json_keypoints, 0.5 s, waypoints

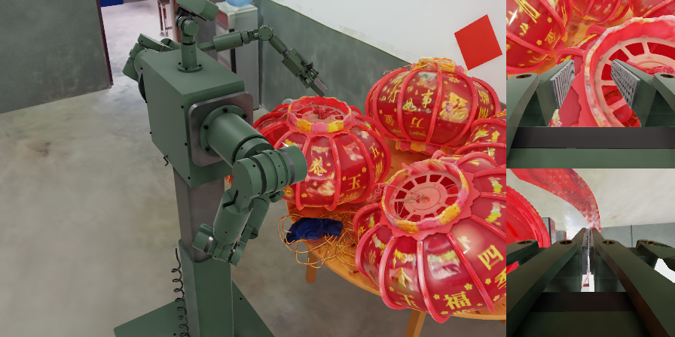R 273 161 229, 6 90 -43, -100 9 4, 2. L 769 278 446, 50 -55 -67, -77 -64 -5, 47. Base. Head 0 34. Camera -434 -1132 1298, 43 71 -56, 85 -52 0
{"right": {"points": [265.3, 53.3, 280.6, 283.3, 160.4, 228.6, 261.8, 162.3, 229.5]}, "left": {"points": [708.8, 343.9, 526.5, 742.9, 256.4, 444.7, 794.3, 298.8, 447.9]}, "base": [0.0, 0.0, 0.000], "head": [0.000, 0.589]}

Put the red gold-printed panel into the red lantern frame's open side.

{"right": {"points": [265.6, 53.3, 280.7, 282.9, 160.5, 228.7, 263.0, 162.2, 229.5]}, "left": {"points": [686.8, 365.2, 548.4, 717.5, 271.4, 472.1, 770.7, 314.8, 471.1]}}
